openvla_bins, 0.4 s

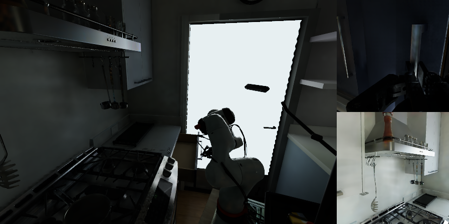R 291 374 1408, -85 42 32, -49 -86 -15, 13. Camera 694, 0 -96 -30

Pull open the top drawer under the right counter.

127 128 127 128 127 128 104
